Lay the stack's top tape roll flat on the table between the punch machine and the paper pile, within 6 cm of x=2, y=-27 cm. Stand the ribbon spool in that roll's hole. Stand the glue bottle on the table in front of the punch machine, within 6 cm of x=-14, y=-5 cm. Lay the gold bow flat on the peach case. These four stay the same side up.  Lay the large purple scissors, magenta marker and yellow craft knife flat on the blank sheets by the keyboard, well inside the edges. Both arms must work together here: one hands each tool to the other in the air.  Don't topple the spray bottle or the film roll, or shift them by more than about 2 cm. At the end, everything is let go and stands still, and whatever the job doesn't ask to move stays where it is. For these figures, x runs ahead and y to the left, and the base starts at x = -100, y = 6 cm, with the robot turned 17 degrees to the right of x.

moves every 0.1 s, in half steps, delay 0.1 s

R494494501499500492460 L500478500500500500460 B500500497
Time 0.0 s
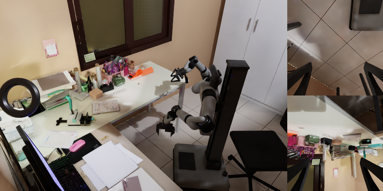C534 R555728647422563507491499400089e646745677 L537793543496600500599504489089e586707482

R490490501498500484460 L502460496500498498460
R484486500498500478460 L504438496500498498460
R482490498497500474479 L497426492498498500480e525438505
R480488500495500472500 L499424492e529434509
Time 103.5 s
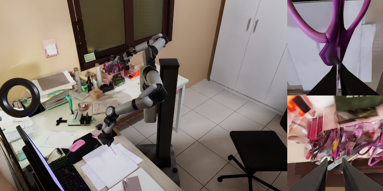C534 R444731723471577557410498457025e534652669 L443755481498600506576497564005e515655482

R500502504 L516542439490492498500
R500502504 L516554453494496498500
R500502504 L511564464
R500502504 L511554480
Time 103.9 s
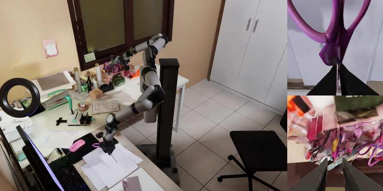C534 R444731723471577557410498457025e534652670 L445762469499600500573501568005e512656481

L510550488
L504552488
L504550494
L504540500
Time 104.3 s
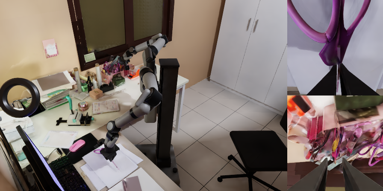C534 R444731723471577557410498457025e534652670 L447772466499600499574501568005e508660480

L498522504
L500512502
L498504502500498502521
L498504502500498502521
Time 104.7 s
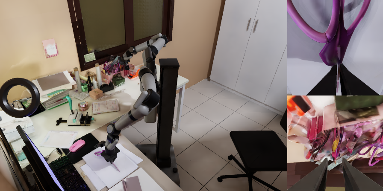C534 R444731723471577557410498457025e534652670 L447775466500600499574501567008e506661479

L500504502502498500514
hold
L502504502
hold
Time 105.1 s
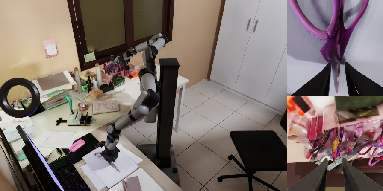C534 R444731723471577557410498457025e534652670 L447776466499600499573501568024e506661479

hold
L500484500
L500466500
L500450500
L496442494
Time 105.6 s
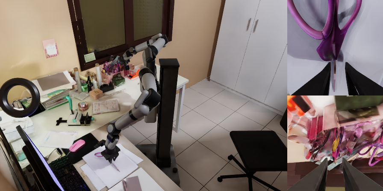C534 R444731723471577557410498457025e534652670 L448774467500600502573498568024e507661479

L498450494
L498460494
L498468496
L498478496
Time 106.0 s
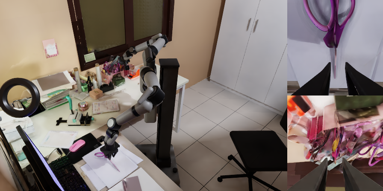C534 R444731723471577557410498457025e534652670 L448765467500600502573499568024e512657481

L500482498
L500482498
L500482496
L498482496
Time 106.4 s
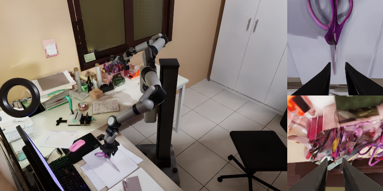C534 R444731723471577557410498457025e534652670 L447762467500600502573499568024e514656481

L500482498
L498482498
L500484496
L500490496
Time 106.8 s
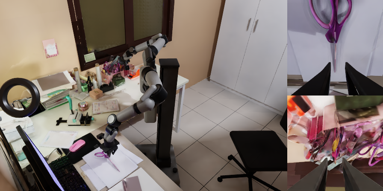C534 R444731723471577557410498457025e534652670 L447759467500600502573499568024e515655482

L500494496
L500496498
L500496498
L500496498
L500496496
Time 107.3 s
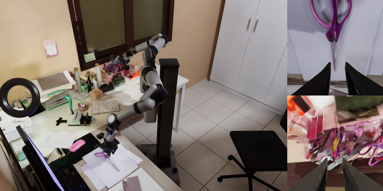C534 R444731723471577557410498457025e534652670 L447759467500600502573499568024e516655482

hold
hold
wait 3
R494514510502502500500
R489528518
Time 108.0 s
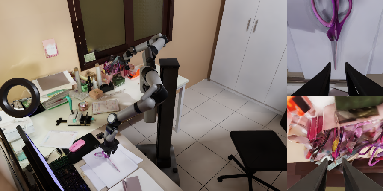C534 R444731724471576557410498457025e533652670 L447758467500600501573500568024e516655482

R487544524
R489546522
R489540520
R492536512
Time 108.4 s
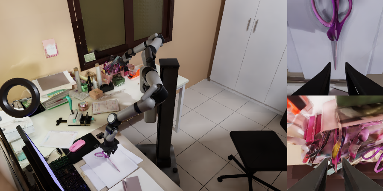C534 R441737729471575559410498457025e526652673 L447758467500600501573500568024e516655482

R494530510496502500500
R498522504
R498516504
R498516504
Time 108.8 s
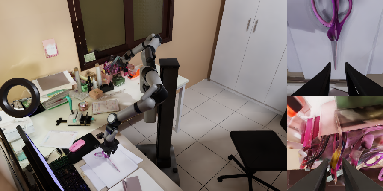C534 R439741731471576558409498458025e522653674 L447758467500600501573500568024e516655482

R498516506
R498516506
R498518506
R498516506
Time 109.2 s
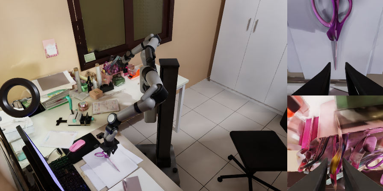C534 R439743733471576558409498458025e519653675 L447758467500600501573500568024e516655482

R498512502
R500508498
R500504498
R500504498
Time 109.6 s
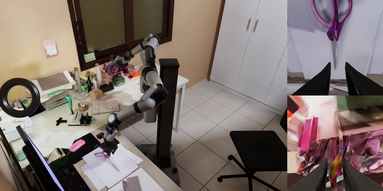C534 R438744734471576558409498458025e518653675 L447758467500600501573500568024e516655482

R500504498
R500504498
R500504498
R500504498
hold
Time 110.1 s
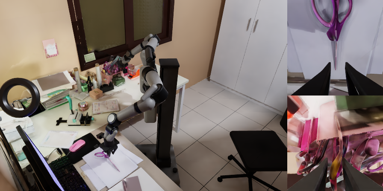C534 R438745733471576558409498458025e518653675 L447758467500600501573500568024e516655482

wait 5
R502502498500500500495
R504500494500500500495
R506500496502500500493
R504500496502500500493
R504500500500500500493
